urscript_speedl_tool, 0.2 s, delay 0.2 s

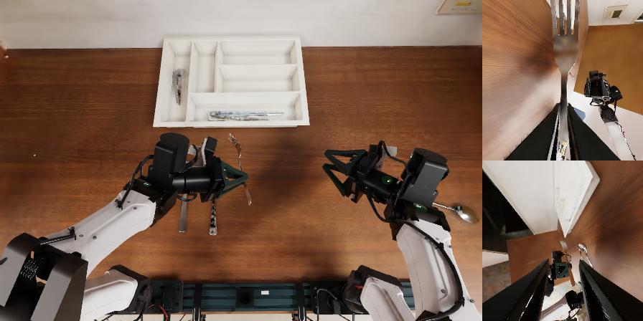R 192 640 280, -74 29 60, 12 94 -31, 43. L -1 679 255, 89 42 19, 38 -90 20, 12. Camera 813, 0 91 40, 100 0 0

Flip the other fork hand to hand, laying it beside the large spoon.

speedl(in_tool([0.209, 0.111, -0.133, -0.75, 0.93, 0.64]), a=5) # right
rq_move(135) # right
speedl(in_tool([-0.050, -0.056, 0.030, 1.01, 0.09, 0.20]), a=5) # left
rq_move(255) # left
